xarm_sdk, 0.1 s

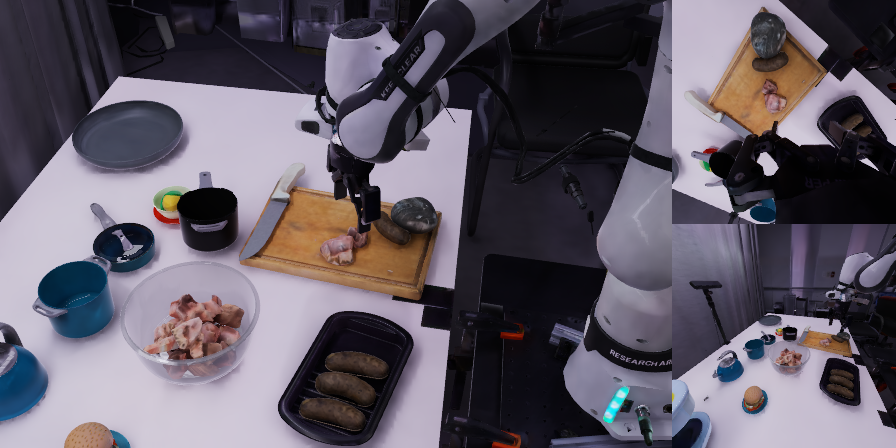R 420 -211 169, 2 -3 -100, -58 81 -3, 88. Camera 260 712 970, 15 -74 -66, -98 -20 0
arm.set_servo_cartesian([420.2, -210.8, 169.0, -178.2, -0.2, -144.2])
arm.set_gripper_position(850)

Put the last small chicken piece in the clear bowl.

arm.set_servo_cartesian([429.6, -217.3, 172.2, -179.9, 0.1, -140.4])
